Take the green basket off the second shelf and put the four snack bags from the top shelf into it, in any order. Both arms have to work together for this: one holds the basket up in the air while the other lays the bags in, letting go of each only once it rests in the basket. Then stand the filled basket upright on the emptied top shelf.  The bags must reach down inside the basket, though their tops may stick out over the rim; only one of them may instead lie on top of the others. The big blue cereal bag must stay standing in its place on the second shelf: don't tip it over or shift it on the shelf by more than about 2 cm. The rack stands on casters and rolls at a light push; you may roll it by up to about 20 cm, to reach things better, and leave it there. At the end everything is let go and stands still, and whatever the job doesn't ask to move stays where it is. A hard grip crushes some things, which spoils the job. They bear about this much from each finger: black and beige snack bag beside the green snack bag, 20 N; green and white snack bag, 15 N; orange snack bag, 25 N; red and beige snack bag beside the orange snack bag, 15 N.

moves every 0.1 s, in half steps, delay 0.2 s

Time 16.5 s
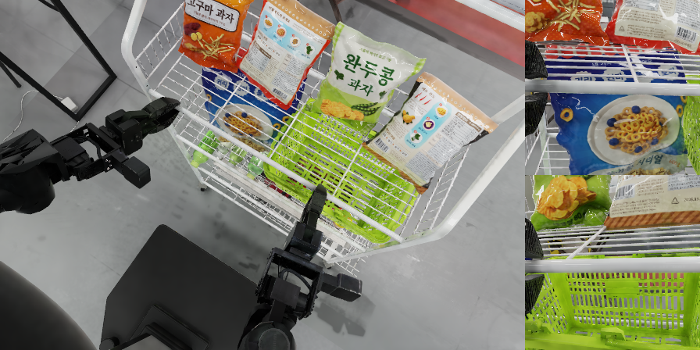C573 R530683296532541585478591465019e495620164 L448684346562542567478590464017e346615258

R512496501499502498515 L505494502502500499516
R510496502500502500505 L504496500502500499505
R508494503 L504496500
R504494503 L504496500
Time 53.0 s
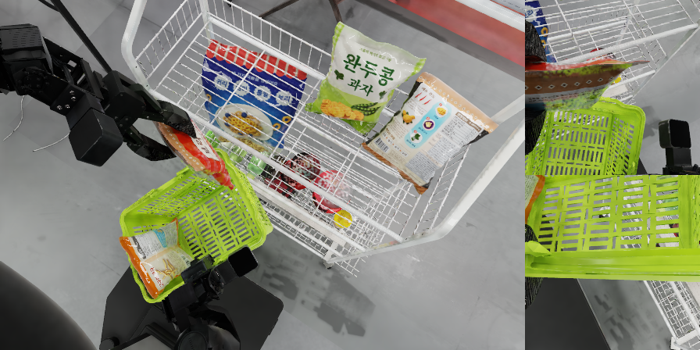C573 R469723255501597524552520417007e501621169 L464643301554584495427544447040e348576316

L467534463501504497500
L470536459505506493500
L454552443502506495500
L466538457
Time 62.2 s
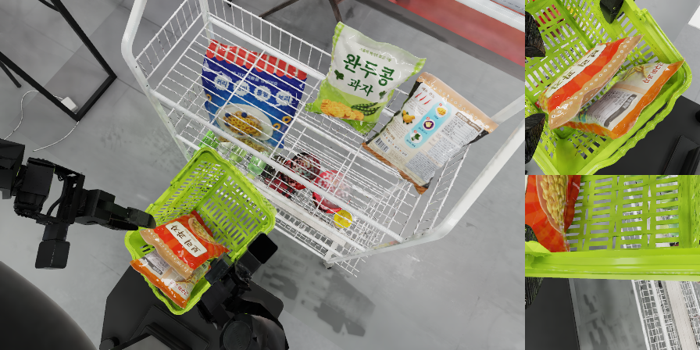C573 R480723258494596527575522437007e518618173 L432700276545588486411546507054e340585305

R523504492497480499495 L520486530516532510500
R522504495500480500495 L522488529516532510500e523516513
R514506493500488500495 L520490526512520505500e514514506
R513506491497490499495 L518492518511516503500
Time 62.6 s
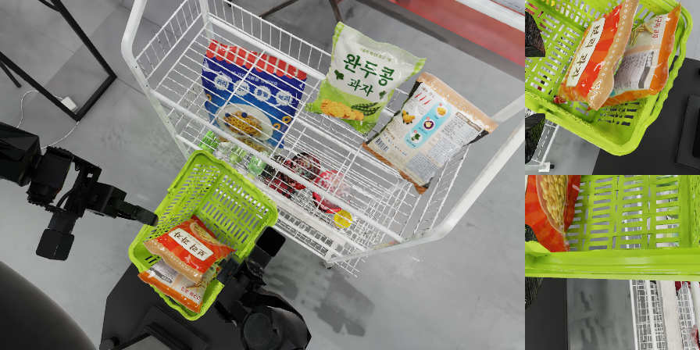C573 R485723259491596526582522448007e523616176 L433698280532594486412535533054e344587308

R509506491497490499495 L509494513511520508500
R511504492497490499495 L516492517510520506500
R507504492498492501495 L517492520512520505500
R506504490498494501495 L516492521512522505500
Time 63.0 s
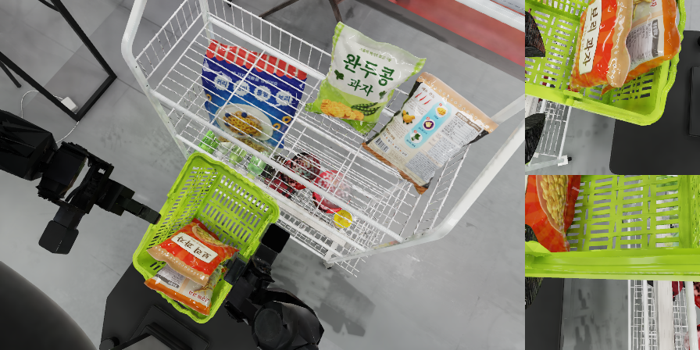C573 R488723259490596526586521453007e526615177 L434698282525596488416528546054e347589310

R502504487 L515492515508516503500
R501506488 L514494513505510502500
R496506488 L509494509505508502500
R496504488 L510494506
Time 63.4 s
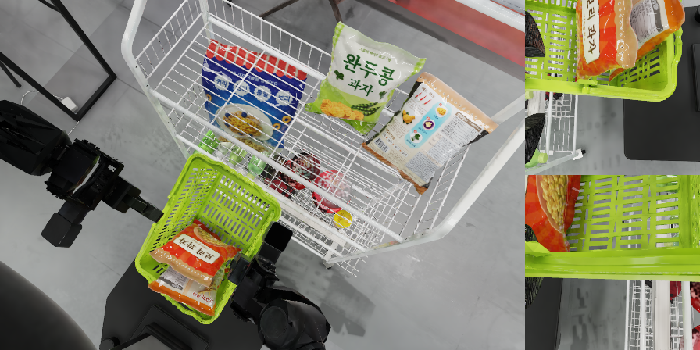C573 R489723259490596526587522455007e528614178 L434697285520598491421521557054e351590312

R494504489 L508496503
R494504489 L507496501
R497502490 L507496501
R499502494 L507496501
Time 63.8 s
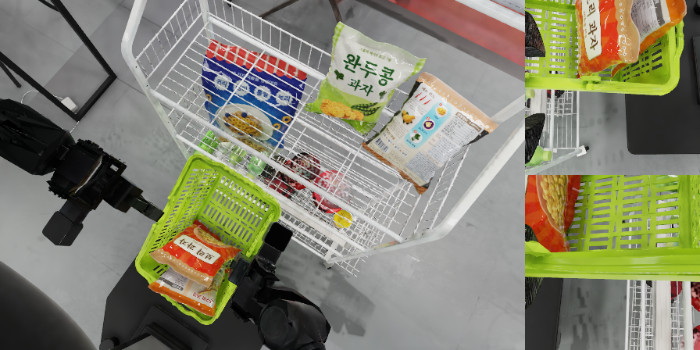C573 R489723259489596526587521455007e528614178 L435697286519598493421520559054e352591312

R500502496 L505498502
hold
hold
hold
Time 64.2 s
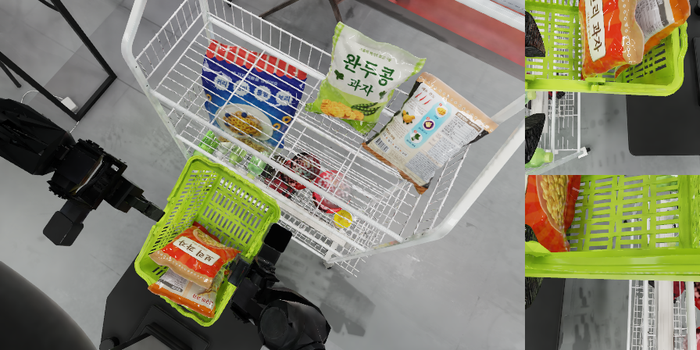C573 R489724258489596525587521455007e528614178 L436697286520598493422520559054e353591312

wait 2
L502508499
L502516499
L502530499
L502544495497502499500
L503556494
L503562494
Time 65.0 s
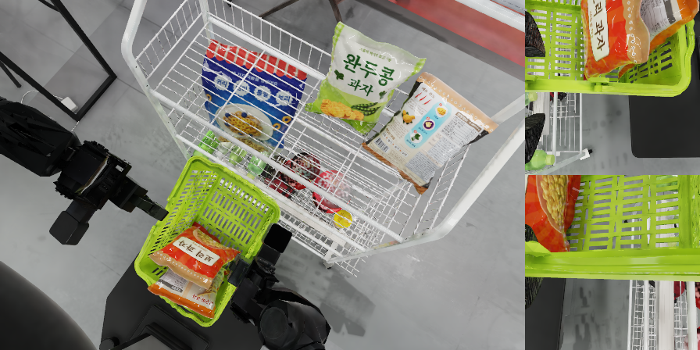C573 R489724258489596525587521455007e528614178 L438702286521597493423521560054e355594312

L506560490
L506558490
L500536491
L500530491
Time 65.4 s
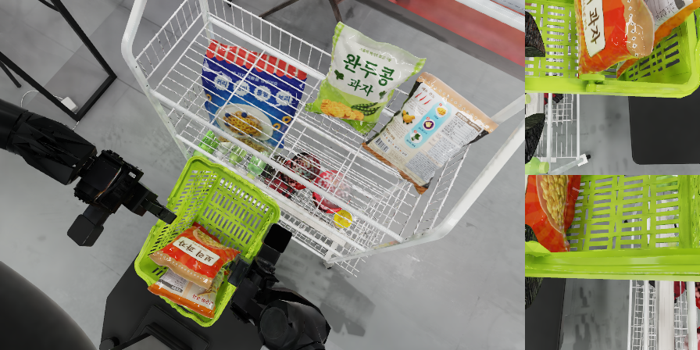C573 R489724258489596525587521455007e528614178 L440713286521597492423522560054e359599311

L503532494
L503534492
L499522494
L499518494
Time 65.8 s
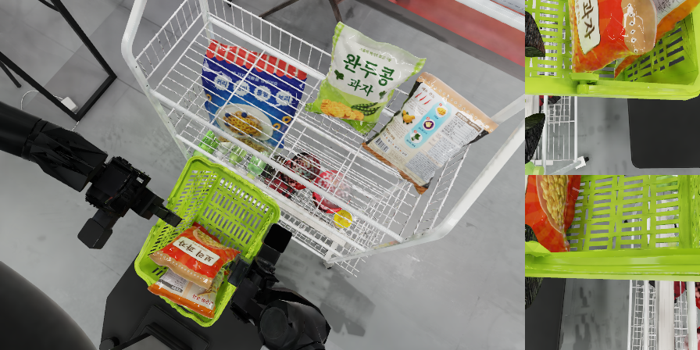C573 R489724258489596525587521455007e528614178 L441719285521597492423521560054e362602310

L500518496
L499518494
L497518495
L497516495
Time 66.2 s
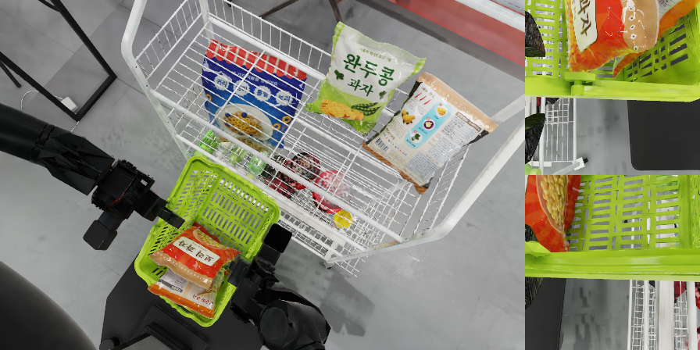C573 R489724258489596525587521455007e528614178 L441722285521597492423521560054e364604309

L497514495
L499514494
L497512495
L497506495498500501460
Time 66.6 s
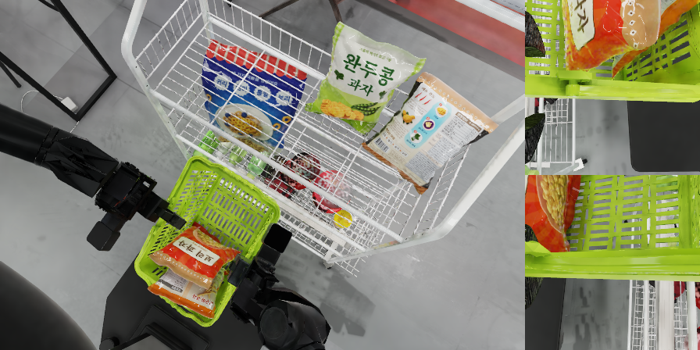C573 R489724258489596525587521455007e528614178 L442725285521597492423521560054e366605309

L496502497498500501460
L496502497500500500460e494504492
L497502499500500500474e494504492
L494502497498498501487
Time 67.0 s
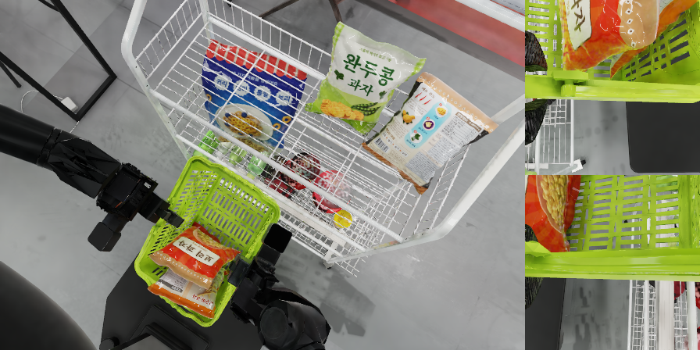C573 R489724258489596525587521455007e528614178 L442725285521597492423522560014e366605308

L498500496497500499495
L499500498499500498495
L499500498500500500495
hold
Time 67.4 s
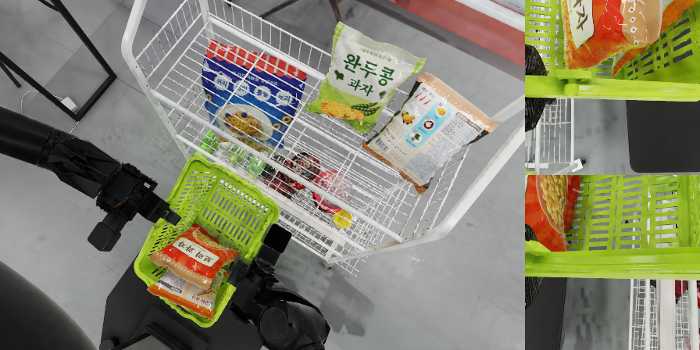C573 R488724258489596525587522455007e528614178 L441725285521597492423522560007e366606308

hold
hold
hold
hold
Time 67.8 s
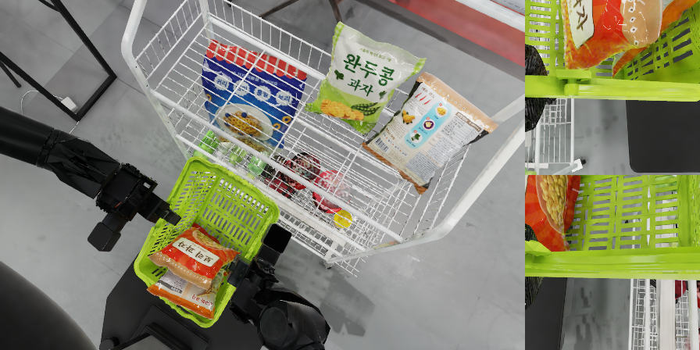C573 R488724258489596525587521455007e528614178 L441725285521597492423522560007e365606308

R501500502500500500536
R501500502500500500536
R502500499499500498530
R501502497499500498513 L504498503
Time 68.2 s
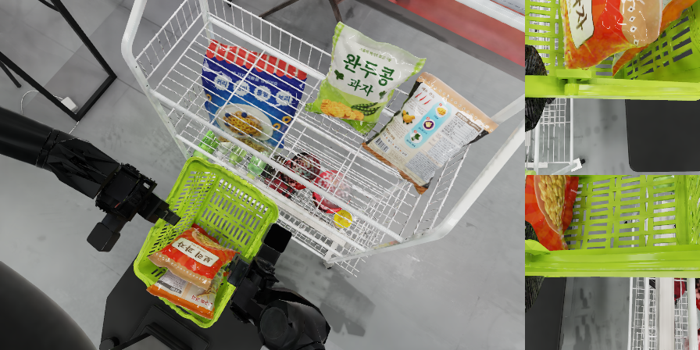C573 R489724258489596525587522455034e528614178 L441726284520598491423521560007e365606308

L504498503
R496500497 L503498501
R496500497
hold
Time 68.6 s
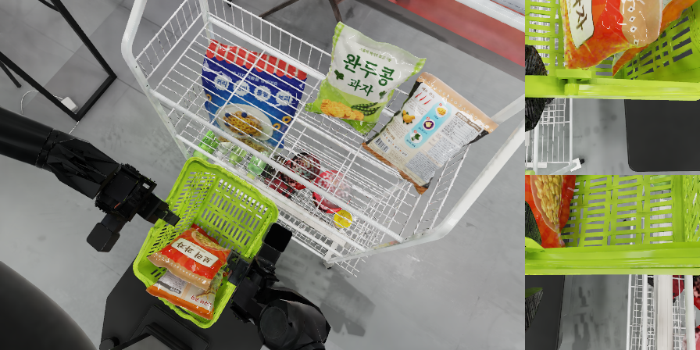C573 R489724258490596525587521455042e528614177 L441725284521597491423522560007e365606308

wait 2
R500488496
R503478494
R510456488
R514438484
R512428485502498499540
R514426488504496498540
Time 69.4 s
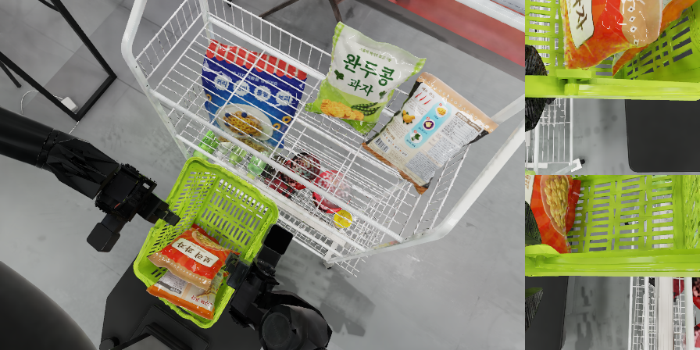C573 R489716256489596525587521455042e531611174 L441725284521597491423522560007e365606308

R513438491504496498540
R521442498506494495529 L502500499
R528436506509490491517
R524448508507490492509
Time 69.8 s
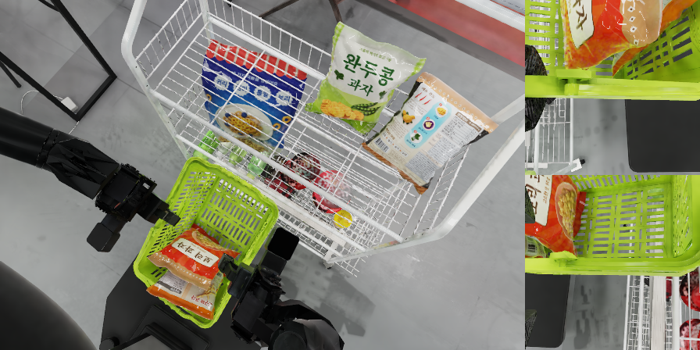C573 R492701254491596527589520459092e537603170 L441725284521598492423521560007e365606308

R529452516510486488500 L503500496500496500495
R540448524514482484500 L503500494
R538454525515486485500 L502500490497496499495
R535454524515484485500 L502500487497494499495
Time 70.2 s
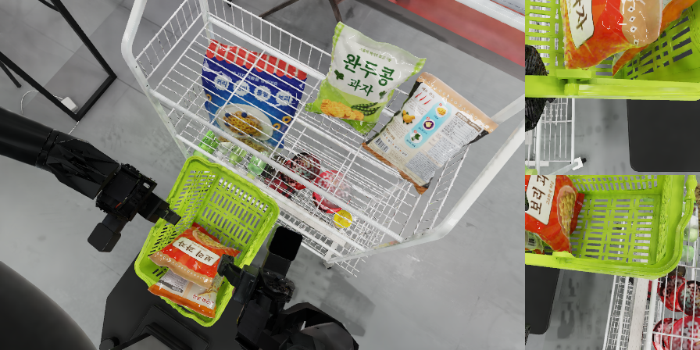C573 R497692256495594533594516469098e542597169 L441725285521598493422521559007e365606307

R539448527516480483500 L505500488500492500495
R538454525512484485500 L502500487500492500495
R538452525512484485500 L504498482498492501495
R542446528516480483500 L504498482498490501495
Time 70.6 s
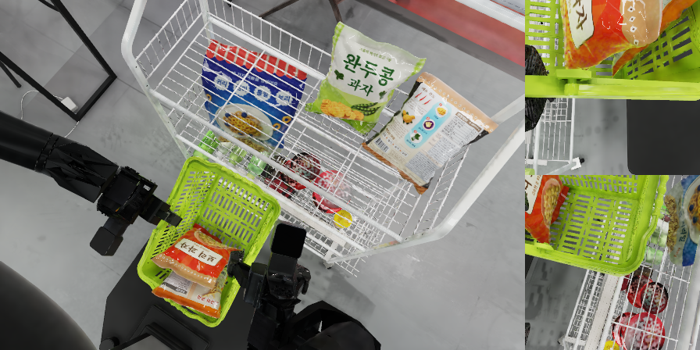C573 R505682261501591542598507483098e547589169 L442725283521597493419522555007e365607306

R537452528515484485500 L506498486500492500495
R535454527512482485500e514470497 L505500484500492500495
R537450532513480482500 L504500482498490501495
R535456529512484485500 L503500485497492499495
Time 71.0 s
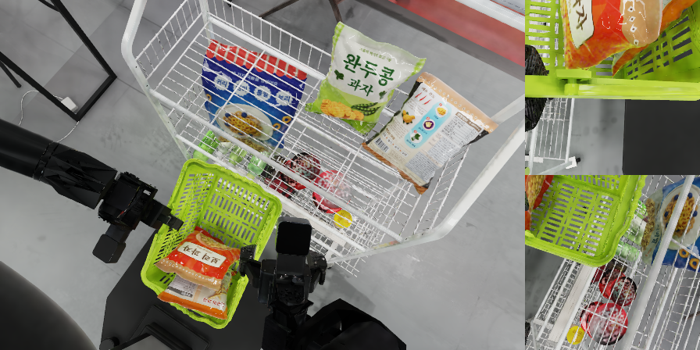C573 R510674266503586550600499495098e550583169 L443725281522597495416521550007e364608304

R531458533508482485500 L505498484499492498495
R534452543506480481500 L505498484500490500495
R532452549509482482500 L503500485500492500495
R525454552507482483500 L505500484498492501495
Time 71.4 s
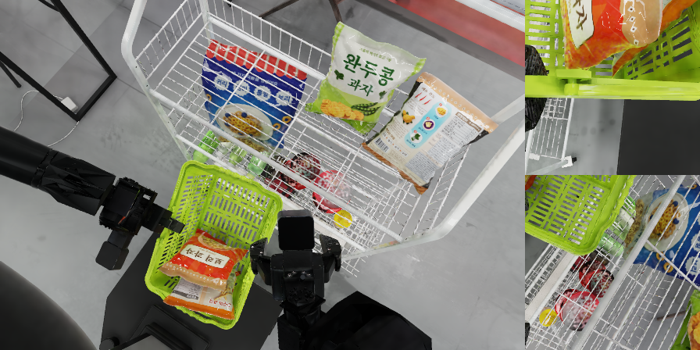C573 R517666272506583555599488508098e553580171 L444725278522597496413522545007e364610303

R524454555503480480500 L504500486498492501495
R524452558504482482500 L506498486500492500495
R525452557504480482500 L505498484500492500495
R527452560503478480500 L504498482500492500495
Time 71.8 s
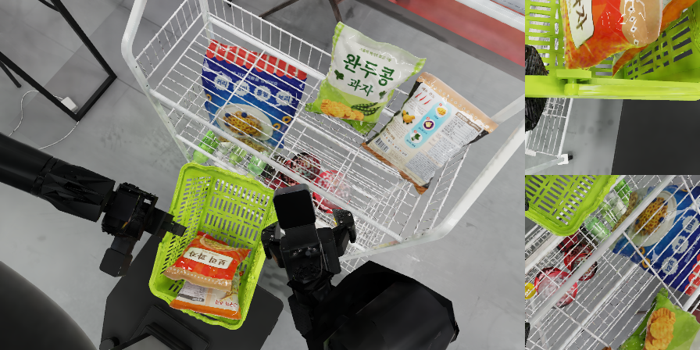C573 R521658281508581558595475521098e554583177 L445724277522597497411522540007e364611301

R528454558504482482500 L505498484500492500495
R525454557502482483500 L505500484500492500495
R527456556501480481500 L505500484499490498495
R525456557504482482500 L506498486497492499495
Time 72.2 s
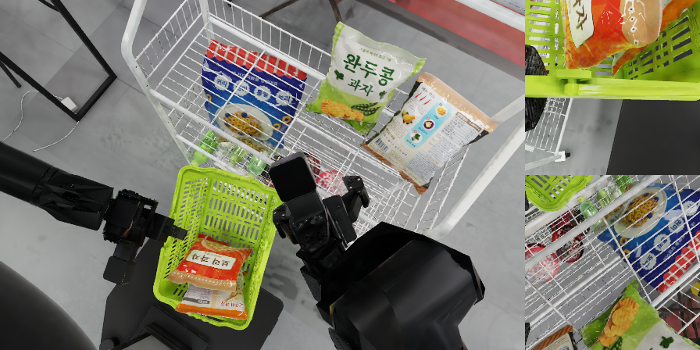C573 R525650291509580560587464535098e556585186 L446724274522597499409521535007e364613298

R525464557501480484500 L505498484498492501495
R525468561498478483500 L506498486500490500495
R526470558499482485500 L505498484500492500495
R524480558495480487500 L502500483500494500495
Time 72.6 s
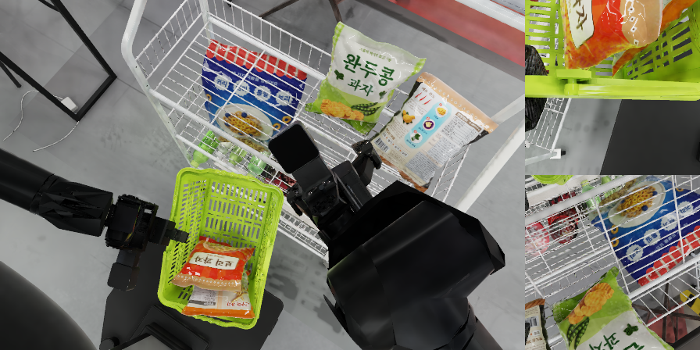C573 R530643303509579561576454547098e558582196 L448724272523597500407522528007e364614296

R527488565493478488500 L506498486500492500495
R530490566493480488500 L506498486500492500495
R530496566491480491500 L506498486499492498495
R530498570489478492500 L505498484500492500495
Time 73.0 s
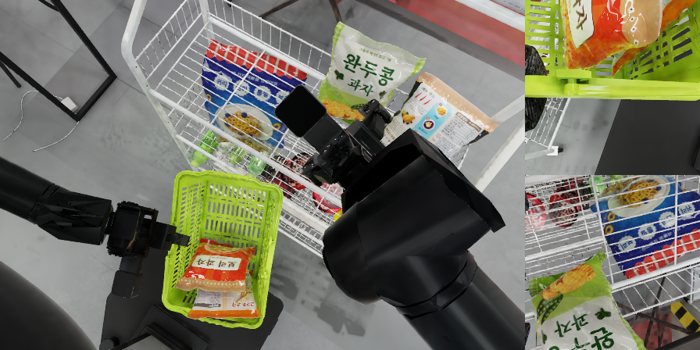C573 R534640315506580559564451560098e561575207 L448724270522597501405522524007e364616294

R535498572490480489500 L506498486500492500495
R525498543496490493500 L505498488
R527496542494492497500 L503500492500496500495
R529496555488488499500 L503500492500494500495
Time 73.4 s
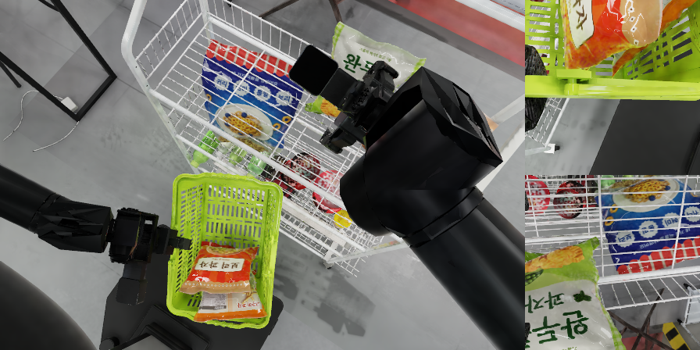C573 R538641328502584554552453572098e560568218 L449723267523597502404522519007e365617291

R538486568489488497500 L504500491
R530490545494494497500 L501500493
R526490536495498498500 L500500496500496500495
R521492532492498502500
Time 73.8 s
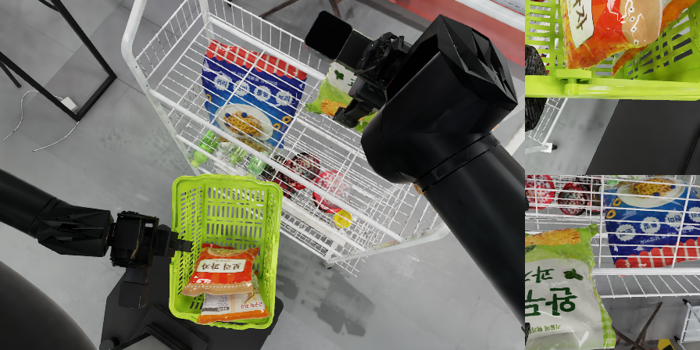C573 R542639337499588548546458578098e559565226 L450723266523597502404522517007e365618290

R523486535494498501500 L500500496
R522488529494500501500
R517490523 L501500497
R514492518498500501500
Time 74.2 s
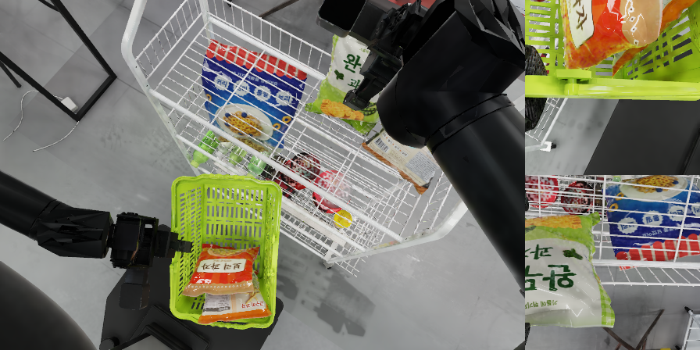C573 R545638343496590543545463581098e557564232 L450723266523597503404522515007e365618290

R512494514
R514494513496500502500
R511492512
R512490514498502501500
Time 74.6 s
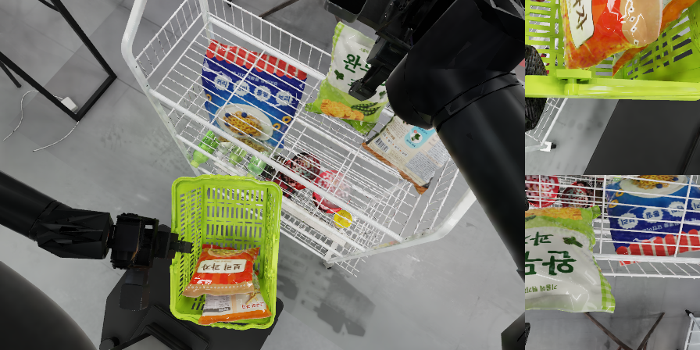C573 R547638346495591541545466582098e555563236 L450723266523597503404522515007e365618290

R509492513
R506494508
R505496502
R504496500
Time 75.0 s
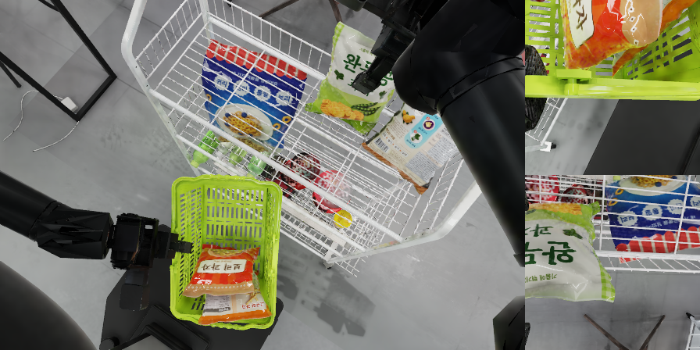C573 R548637347494591540546467582098e554562238 L450723266523597503404522515007e365618289

R504496500
R505498502
R503498501
R504498500
hold
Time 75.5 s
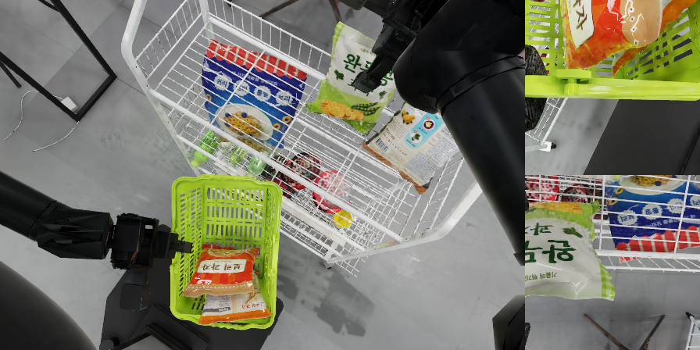C573 R548637348494591540546467582098e554562238 L450723266523597503404522515007e365618289

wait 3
R503506505498500501500
R505510509
R507522514495500503500
R506534515493498504500
R505544509489500506495
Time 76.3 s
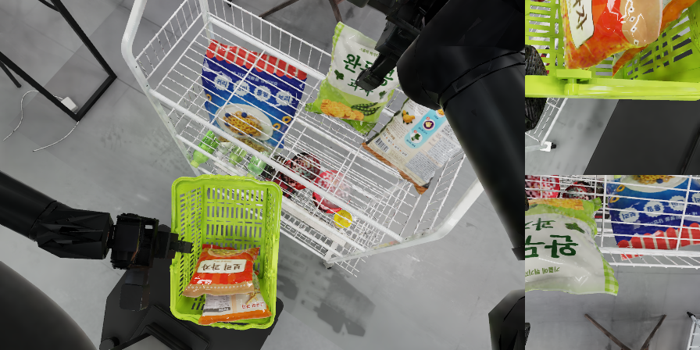C573 R549638349494592539546468583098e552563241 L450723266523597503404522515007e365618289

R503548501486500507495
R493542488484500508495
R484536474482500509492
R475524466482500509492
